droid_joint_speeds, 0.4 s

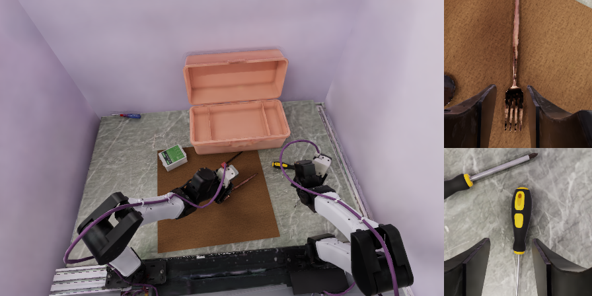R joints 7 66 24 -9 30 31, 267 -339 61, 61 -42 -67, -57 -82 -1, 45. L joints -49 96 43 20 6 6, 267 -27 73, 46 -70 -54, -84 -54 -2, 33. Camera -117 5 946, 55 -3 -84, -8 -100 -2

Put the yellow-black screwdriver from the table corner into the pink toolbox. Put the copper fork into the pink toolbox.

[0.00, 0.00, 0.00, 0.00, 0.00, 0.00, 0.48, 0.00, 0.00, -0.01, 0.01, 0.01, 0.00, 0.62]
